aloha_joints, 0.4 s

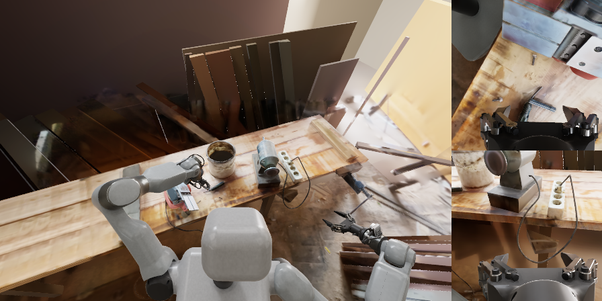R joints 56 -42 -67 96 36 -26 -79, 298 -563 141, 70 41 -58, 50 -87 0, 89. L joints 95 67 -57 -104 43 -46 0, 488 141 138, 17 -9 -98, 59 80 3, 89. Camera -85 -23 1144, 65 2 -76, 0 -100 -2
[1.663, 1.177, -0.994, -1.815, 0.751, -0.797, 0.007, 0.99, 0.973, -0.742, -1.171, 1.669, 0.637, -0.448, -1.377, 1.00]

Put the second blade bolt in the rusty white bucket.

[1.802, 1.363, -0.862, -1.742, 1.104, -0.789, -0.371, 1.00, 0.973, -0.742, -1.171, 1.669, 0.637, -0.448, -1.377, 1.00]
